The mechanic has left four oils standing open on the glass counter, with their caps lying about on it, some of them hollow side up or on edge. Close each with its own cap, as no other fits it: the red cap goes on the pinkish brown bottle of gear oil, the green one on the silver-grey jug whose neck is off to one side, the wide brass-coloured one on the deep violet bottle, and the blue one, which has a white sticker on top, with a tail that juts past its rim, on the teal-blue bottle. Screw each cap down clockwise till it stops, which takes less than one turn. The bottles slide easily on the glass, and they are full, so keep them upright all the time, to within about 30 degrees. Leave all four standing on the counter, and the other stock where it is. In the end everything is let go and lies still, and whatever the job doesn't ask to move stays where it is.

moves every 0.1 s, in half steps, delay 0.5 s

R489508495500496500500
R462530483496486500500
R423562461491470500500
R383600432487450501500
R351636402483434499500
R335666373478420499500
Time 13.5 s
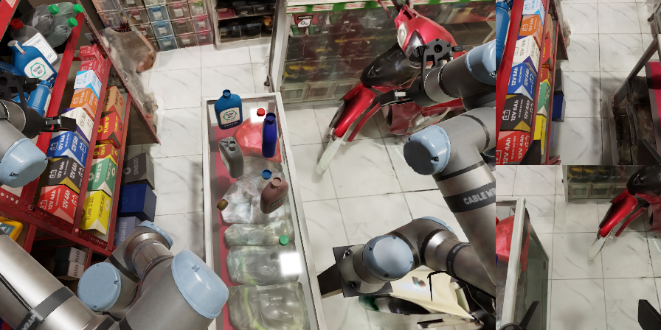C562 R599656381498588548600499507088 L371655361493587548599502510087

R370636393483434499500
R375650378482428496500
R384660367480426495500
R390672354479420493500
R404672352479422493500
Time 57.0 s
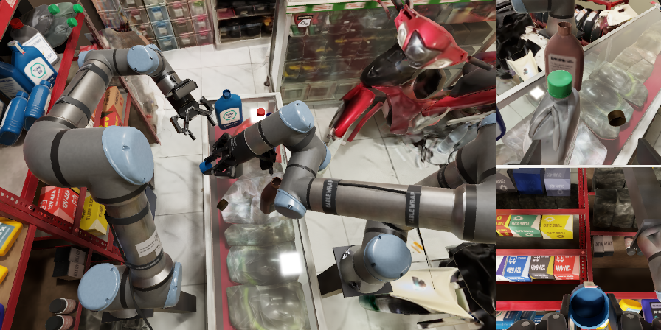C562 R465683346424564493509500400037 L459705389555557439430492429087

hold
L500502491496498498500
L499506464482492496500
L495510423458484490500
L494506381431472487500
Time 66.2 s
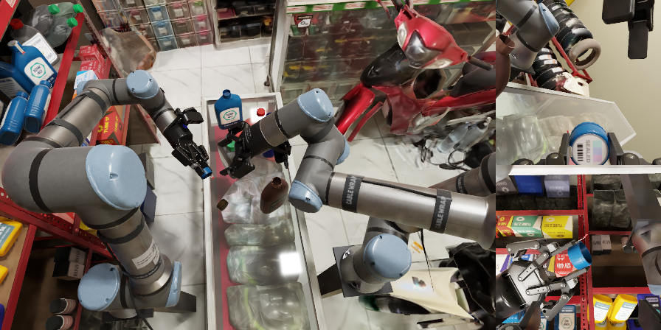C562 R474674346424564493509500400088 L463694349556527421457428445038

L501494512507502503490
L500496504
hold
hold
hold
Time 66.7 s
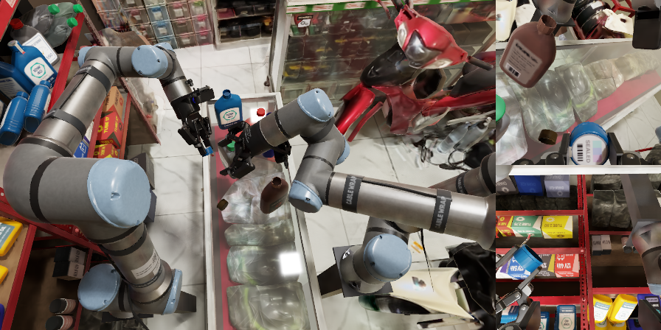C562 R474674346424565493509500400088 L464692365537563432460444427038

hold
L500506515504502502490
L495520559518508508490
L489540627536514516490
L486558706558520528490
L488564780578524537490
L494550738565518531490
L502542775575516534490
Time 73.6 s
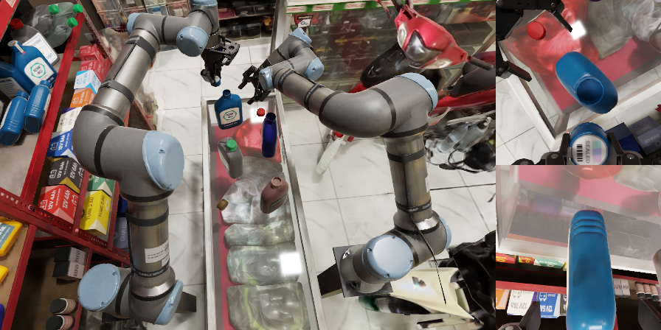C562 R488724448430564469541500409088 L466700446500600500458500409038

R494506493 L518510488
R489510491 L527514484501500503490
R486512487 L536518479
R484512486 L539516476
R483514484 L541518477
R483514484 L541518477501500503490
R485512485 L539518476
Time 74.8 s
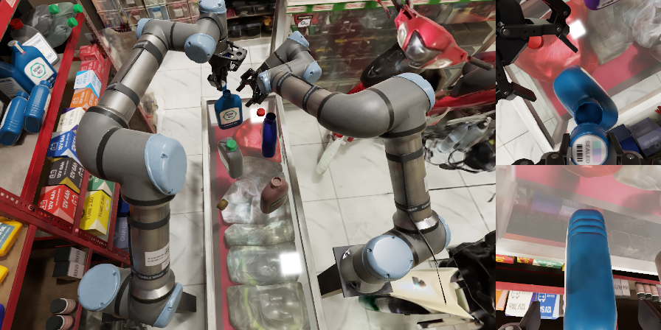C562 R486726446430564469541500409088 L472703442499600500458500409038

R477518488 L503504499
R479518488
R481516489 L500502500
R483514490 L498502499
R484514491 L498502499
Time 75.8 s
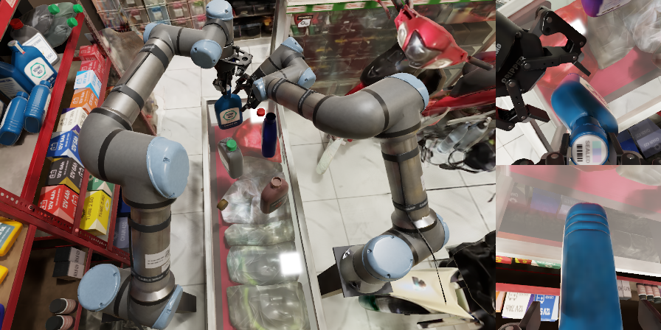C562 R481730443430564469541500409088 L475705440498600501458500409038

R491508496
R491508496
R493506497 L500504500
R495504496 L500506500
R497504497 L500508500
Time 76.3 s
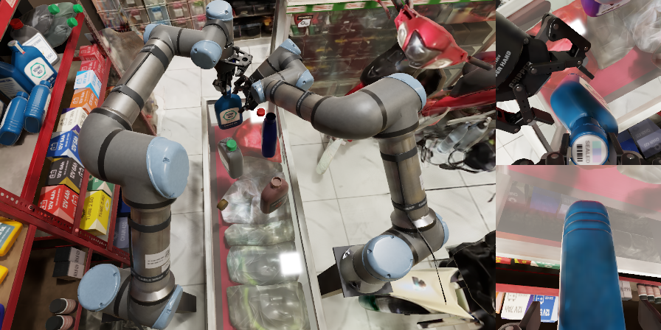C562 R479731442430564469541500409088 L475706440498600501458500409038

L500510500
L500510500
L500510500
L500510500
L500512500
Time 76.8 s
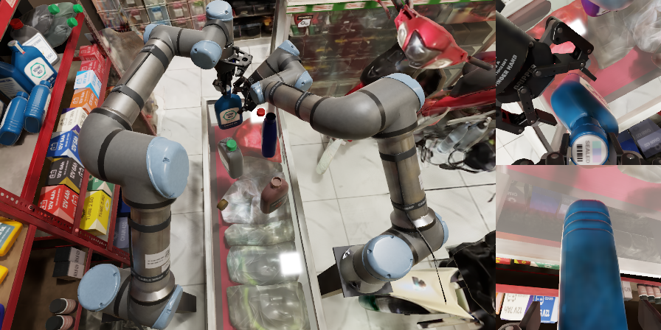C562 R478732442430564469541500409088 L475706440498600501458500409038

L500510500
L500510500
L500506500
L498506499
L498504499
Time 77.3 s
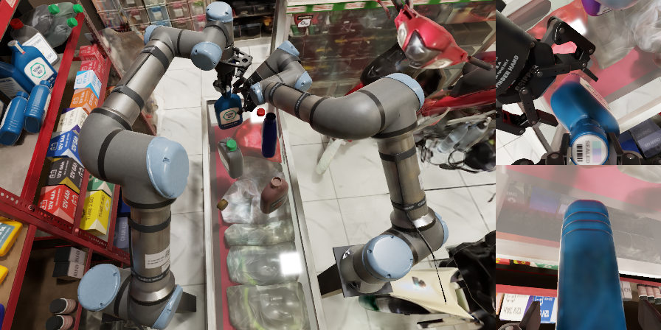C562 R478732442430564469541500409088 L475707440498600501458500409038

hold
hold
hold
hold
hold
L502500501502500501514
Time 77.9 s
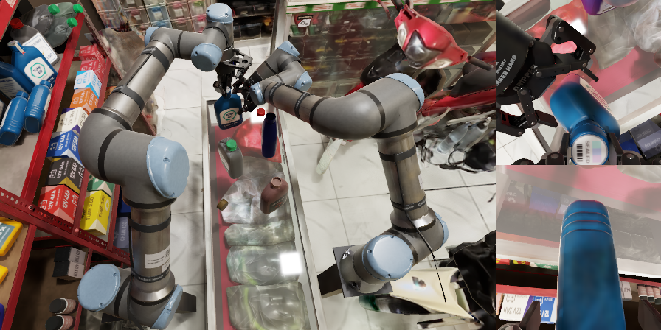C562 R478733442430564469541500409088 L475708440498600501458500409038

L502500501502500501506
R499498502500500500460 L502500501502500501506
R499498502500500500460 L500500500502500501506
R500500500500500500460 L501500498500500500506
L503502499
R500500500500502500460 L503502499
R500500500500502500460 L503502499499500497500
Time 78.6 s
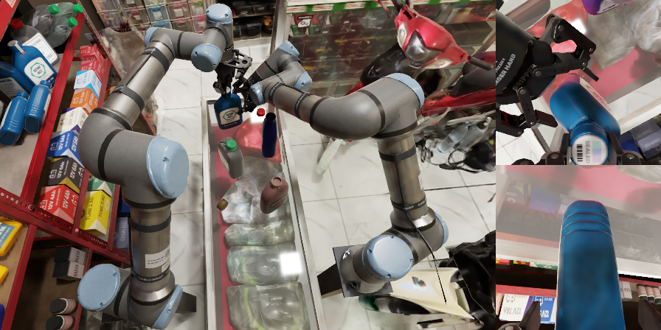C562 R478733442430564469541500409088 L475708440498600501458500409038

R500502500500500500460 L501504498
R500502500500500500460 L500506500
R501502498500500500460 L500506500497500497500
L499504502
hold
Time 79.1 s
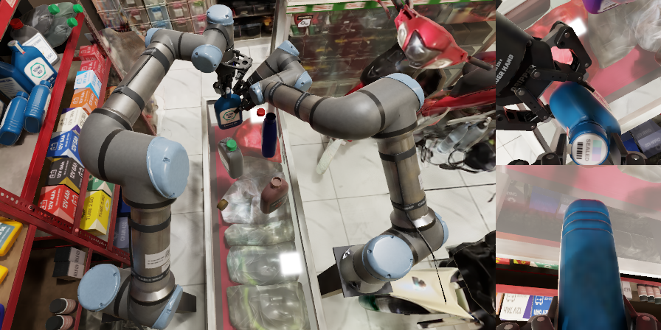C562 R477732442430564469541500409055 L475709440498600501458500409044

hold
hold
hold
hold
hold
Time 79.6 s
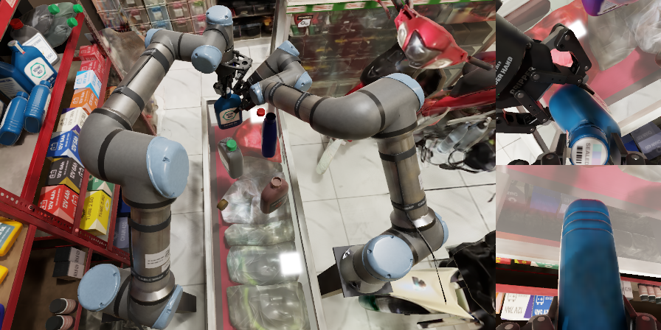C562 R477732442430564469540500408055 L475709440499600501458500409044

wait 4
L498500499500500500460
L497500501500500500460
L497498501500500500460
hold
L500498500500540500461
L500498500500580500461
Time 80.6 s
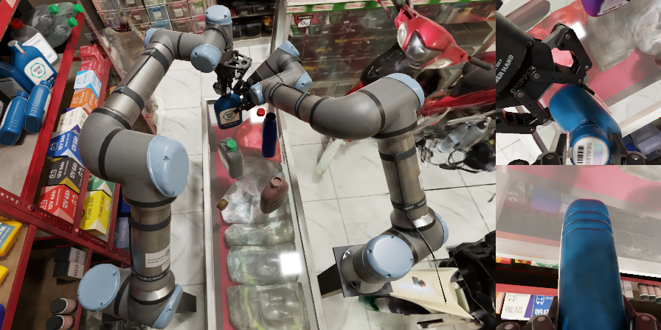C562 R477732442430564469540500408055 L475710440500600500458500409044

L500498500500618500461
L500498500501642498490
L500498500501616498490
L500498500501582498490
L499498502500548500514
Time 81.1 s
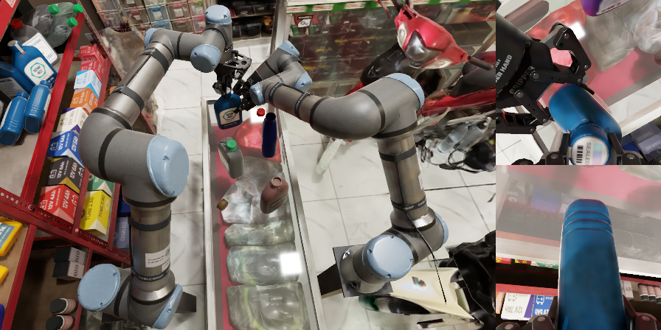C562 R477732442430564469540500408055 L475710440500600500454499411038

L499498502502526501506
L499496502502514501506
L499496502502506501506
L500496500502502501506
hold
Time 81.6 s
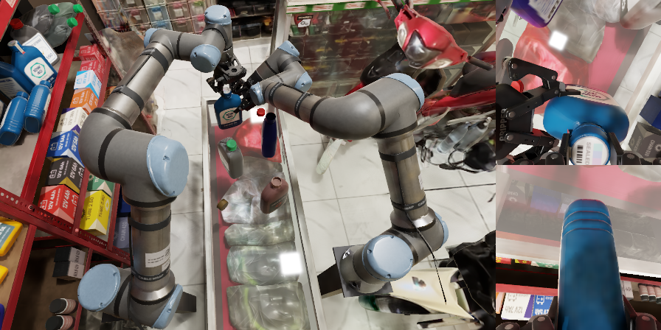C562 R477732442430564469540500408055 L475710440500600499413500451038

hold
hold
hold
hold
hold
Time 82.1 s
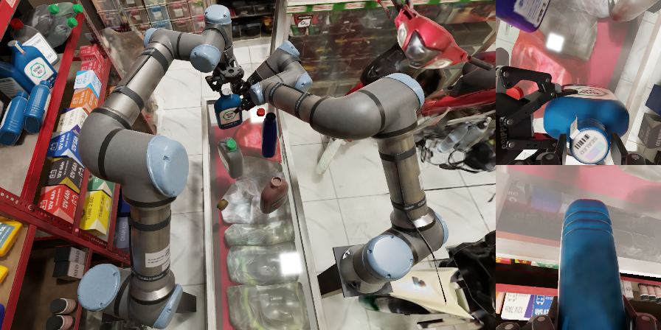C562 R477732442430564469540500408055 L475710441500600500408500461044

hold
hold
L500502500498500499460
L500502500498500499460
L500500500500500500460
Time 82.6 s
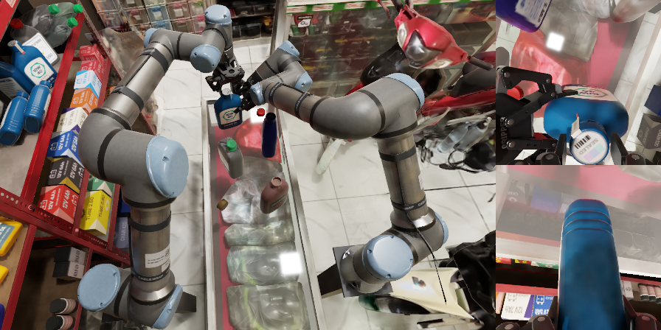C562 R477732442430564469540500408055 L475709440500600500409500459044

hold
L499500502500548500462
L499500502500594500462
L499500502500638500462
L499500502500666500490
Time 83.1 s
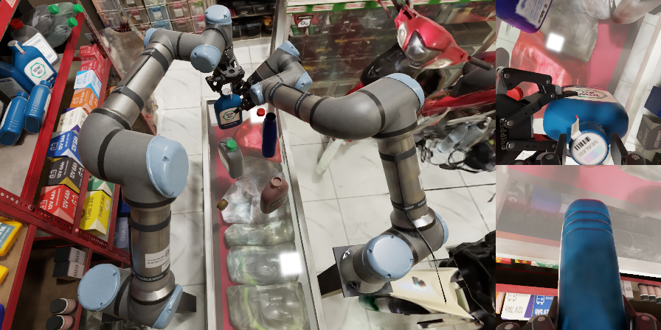C562 R477732442430564469540500408055 L475709440500600500409500459041

L499500502500682500490
L499500502500690500490
L501500503500696500490
L502500501500702500490
L502500501500674500461
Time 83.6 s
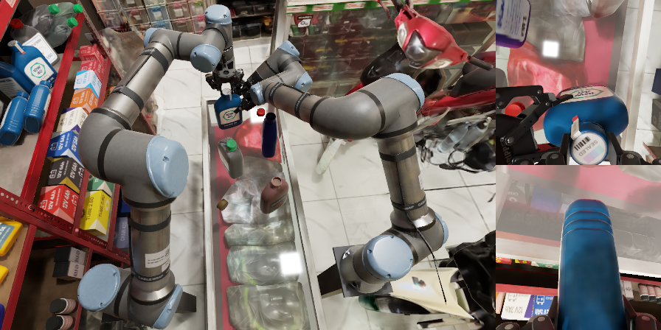C562 R477732442430564469540500408055 L475709440500600500401500490038

L502500501500644500462
L503500499500604500461
L503502499500564500490
L503502499498534499490
L503502497498518499490
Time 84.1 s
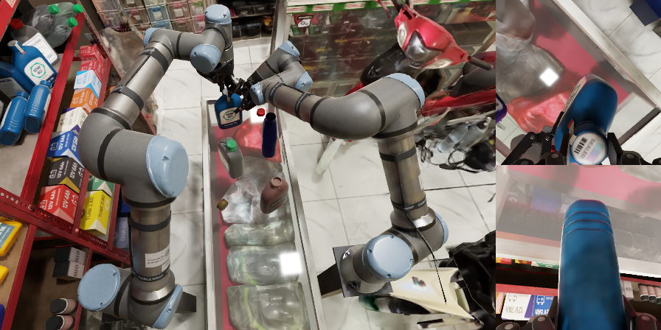C562 R478732442430564469540500408055 L474709440500600500423500564038

L503502497498508499490
L503502497
L503502497
L503502497
L503502497
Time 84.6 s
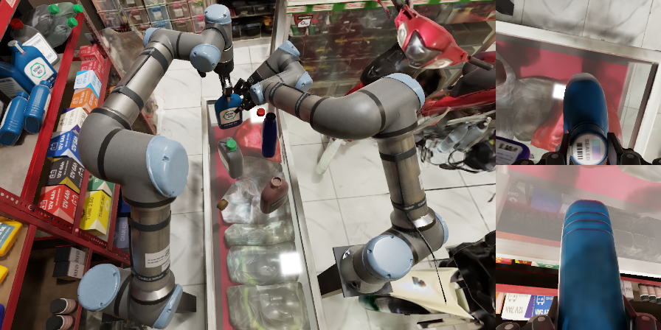C562 R478732442430564469540500408055 L474709441500600500473500596038

L503502497
L503502497
L503502497
L503502497
R499500497500500500534 L503502497500500500525
R499500497500500500534 L503500497500500500525
R499500497500500500534 L503500497500500500525
R499500497500500500534 L503500497500500500525
R507492503500500500529 L503492497500500500540
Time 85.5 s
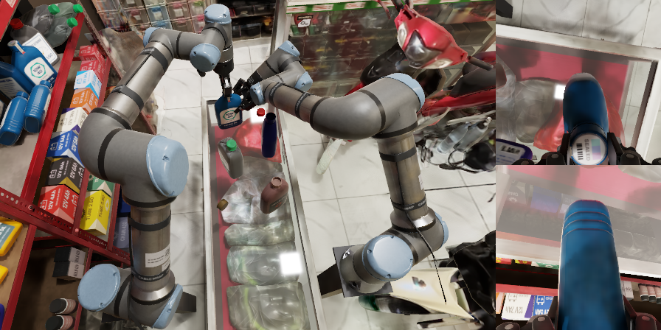C562 R478732442430564469540500408055 L474709441500600500475500597037

R516484507500498500513 L501484498500500500534
R526478511 L501476498500500500525
R532472517 L500468500500500500525
R536468518 L500464500500500500516
R537468519 L500460500
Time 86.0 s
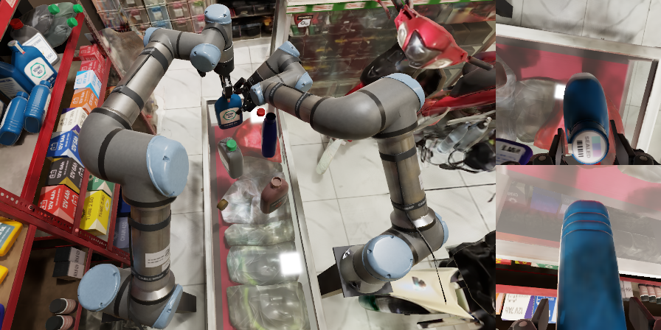C562 R478733442430564469540500408082 L475709440500600500475500597058

R537466519 L500460500
R537466519 L500458500
R537466519 L500458500
R537466519 L500458500
R528472515 L500468500
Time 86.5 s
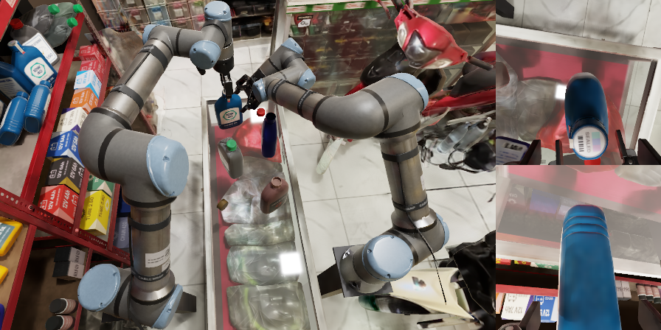C562 R481730443430564468541499409088 L475706440500600499475501597087

R519480511 L500476500
R511486505 L500484500
R505490502 L500490500
R503492503 L500492500
R501492503 L500494500
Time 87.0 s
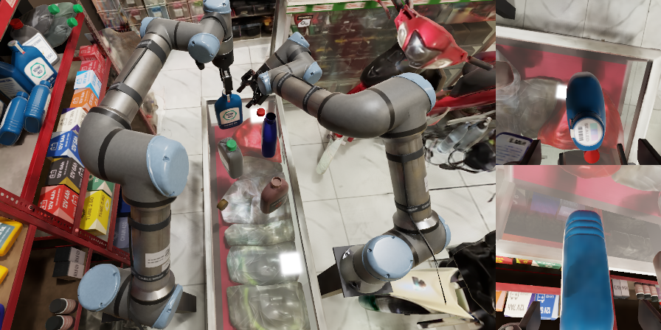C562 R487726446430564468541499409088 L475701440500600499475501597087

R501494503 L500496500
R499496502
R500498500
hold
hold
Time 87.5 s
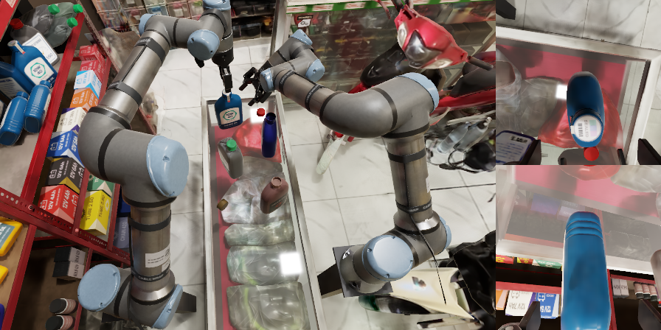C562 R489725447430564468541500409088 L475699440500600499475501597087

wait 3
R501508498503500497500
R505528498511494490500
R512554499522484479500
R521580498536474468500
R532604501547460458500
R546618505557450447500
R560620512562440440500
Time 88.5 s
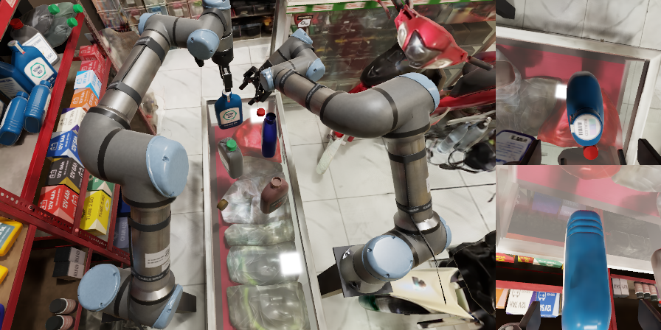C562 R489724447430564469541500409088 L475698440500600500475500597087

R572614521563434434500
R577598528562430431500
R579578533556430433500
R574556535550434437500
R564536533540444446500
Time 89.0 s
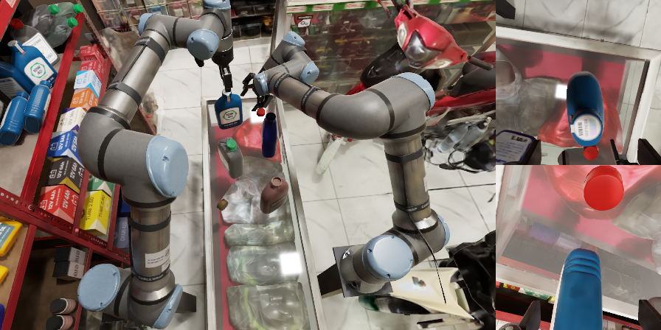C562 R493737447447581474555509417088 L475699440500600500475500597087

R547522528530458458500
R531510518519472473500
R517504510509484484500
R509502504506492492500
R504502502502496496500
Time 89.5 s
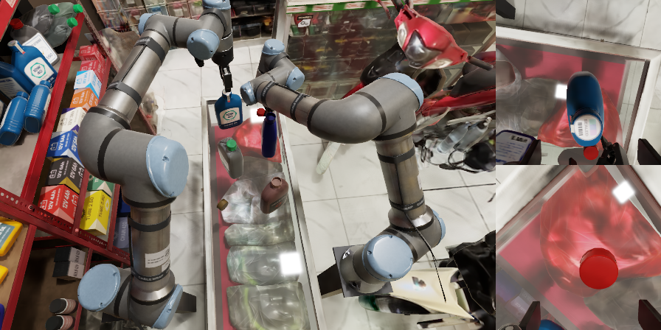C562 R504751451484598491583508444088 L475699440500600500475500597087

hold
hold
hold
hold
R497510501500500500470
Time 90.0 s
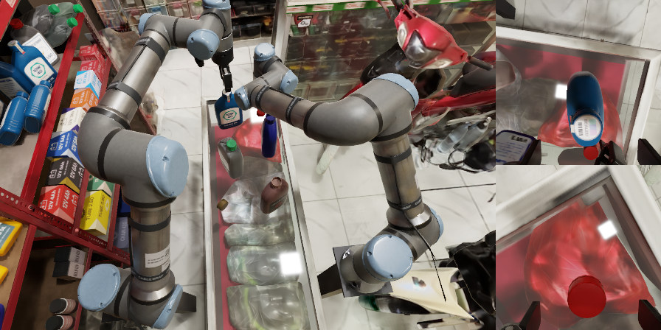C562 R509753454499600499590501457088 L475699440500600500475500597087

R497518503500500500470
R497526503500500500470
R496530505
R497526503500500500483
R499520502
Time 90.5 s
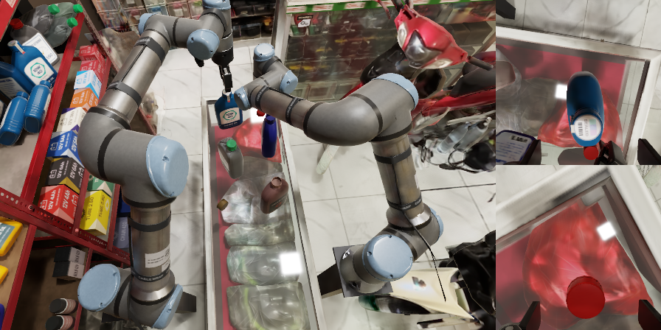C562 R509753454500600500591500458088 L475699440500600500475500597087

R499516502
R500512500500500500460
R500510500500500500460
R500506500500500500460
hold
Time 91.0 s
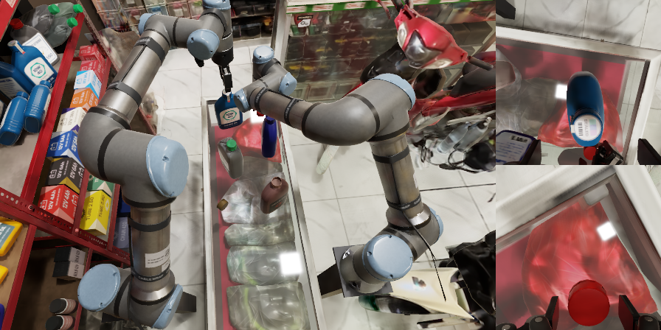C562 R508756454500600500591500458058 L475699440500600500475500597087

R500502500500500500460
R501502498500500500462
R504484495500500500462
R502472495500500500463
R502460495
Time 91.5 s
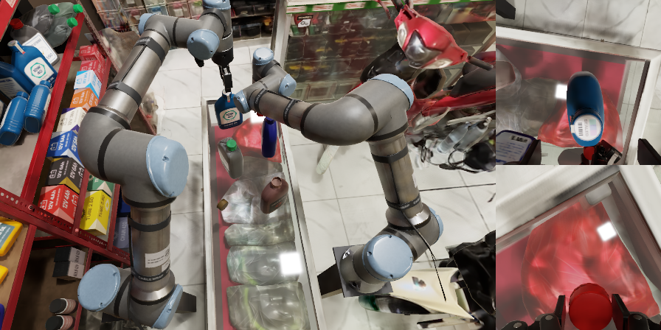C562 R508758455500600500591500458042 L475699440500600500475500597087

R501450498
R500448500
R499456502
R499468502
R499478502
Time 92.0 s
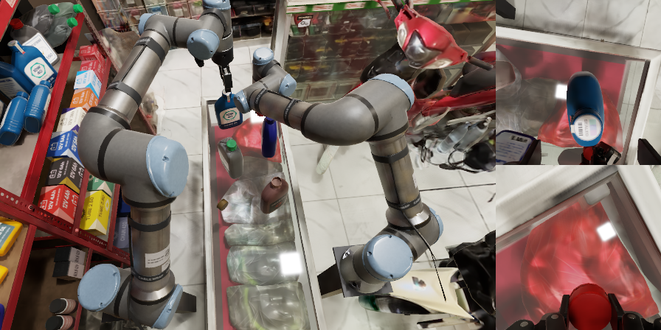C562 R509757454500600500591500458038 L475699440500600500475500597087

R500486500
R500490500
R500496500
hold
hold
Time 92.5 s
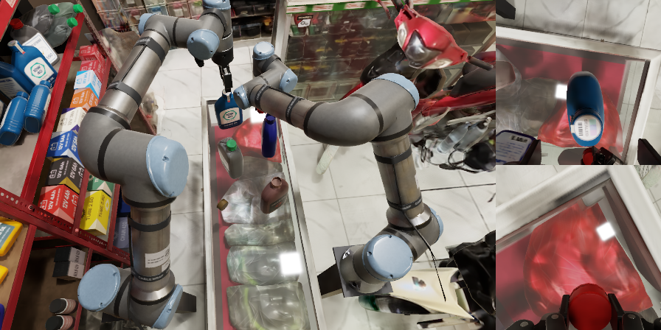C562 R509751454500600500591500458038 L475699440500600500475500597087

hold
hold
hold
hold
hold
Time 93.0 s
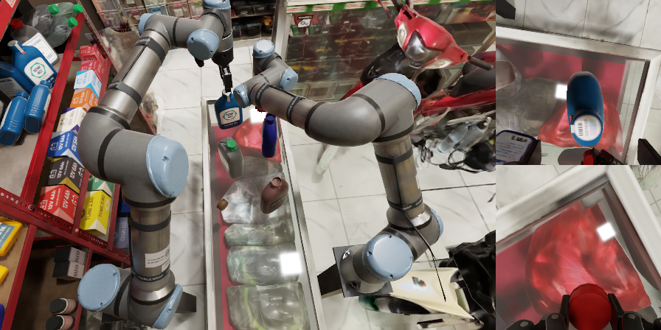C562 R509749454500600500591500458038 L475699440500600500475500597087

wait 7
R508474488498496499490
R524416456495484496490
R553340407492468494490
R584270356488452492490
R574302373489458495490
R594286345487452494490
R572346383491464496490
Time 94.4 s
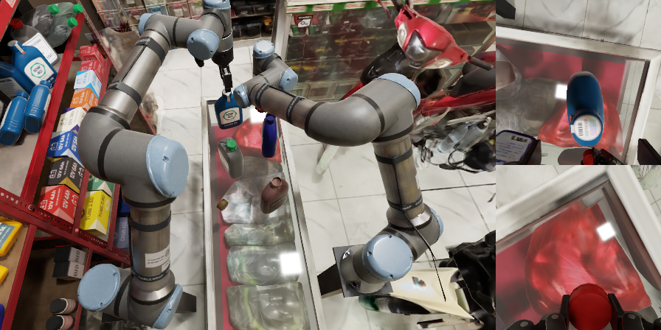C562 R509749454500600500591500459038 L475699440500600500475500597087

R580346371490462498490
R570374389490468498490
R553408416494476499490
R534440443496484498490
R518466469498492499490
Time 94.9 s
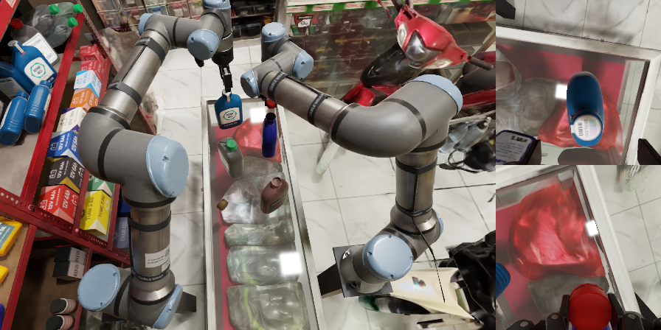C562 R519722437504600494597495477038 L475699440500600500475500597087

R509482484
R503490493
R502494496
R501496498
hold
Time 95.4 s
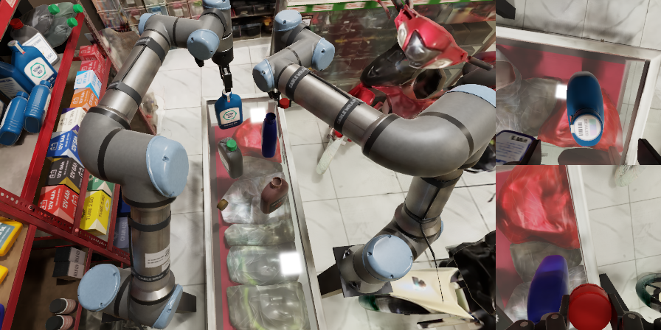C562 R528705422506599491599493492038 L475699440500600500475500597087

hold
hold
hold
R493496486500494500490
R477484448501480503490
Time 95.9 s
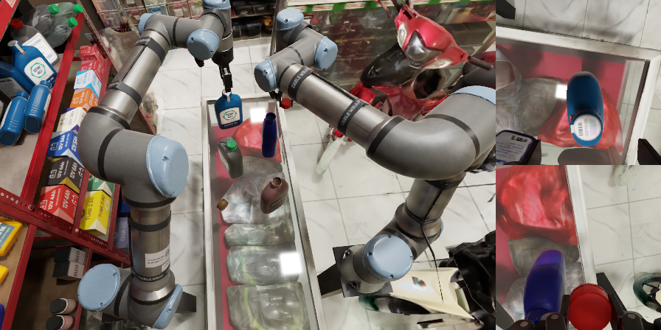C562 R529704420507599491600493494038 L475699440500600500475500597087

R457468391502456505490
R440454326503432508490
R435446265505408509490
R451458302503422508490
R464464273503408508490
R484478256503398508490
R505492235504384511490
R512500288503408508490
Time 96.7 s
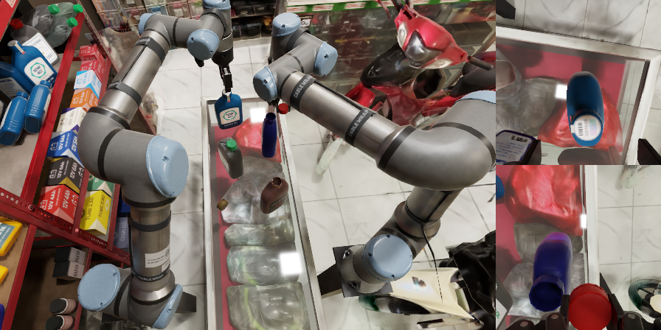C562 R525700409506600493599494509038 L475699440500600500475500597087

R527514297503406508490
R539526320503412508490
R543532342503418508490
R539530375501432507490
R528524418500454504490
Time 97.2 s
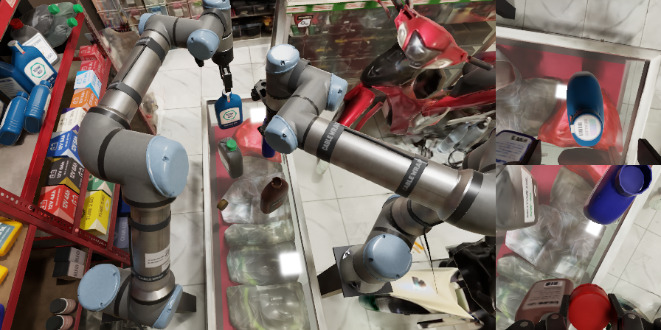C562 R519695373504600497582498557038 L475699440500600500475500597087

R517516453501472503490
R509508475499486502490
R503504488500492500490
R501502494
hold
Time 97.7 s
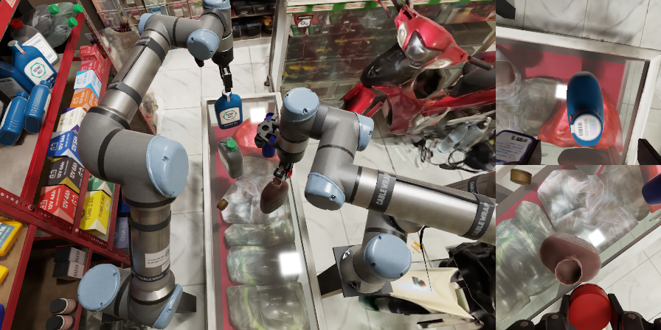C562 R524698347501600500550500586038 L475699440500600500475500597087

hold
hold
hold
hold
L503500497
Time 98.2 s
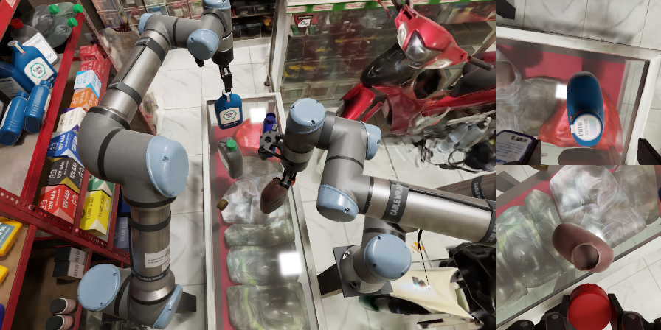C562 R526699342500600500542500591038 L475699440500600500475500597087

L510500493503498497500
L519500487507496494500
L530502478512494492500
L542500466516492490500
L552502453521490487500
L558504438523488482500
L566504422527486479500
L569506404529484476500
L570508387530484472500
